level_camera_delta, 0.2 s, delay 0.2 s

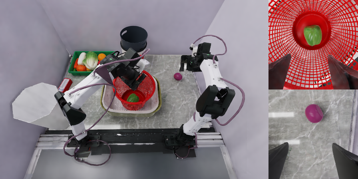R 383 665 565, -1 80 60, 100 1 0, 89. L -1 591 394, 37 86 35, 68 0 -74, 75. Camera 864, 2 86 51, 100 -2 0

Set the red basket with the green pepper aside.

R500500500500500500501 L484460466506522489482
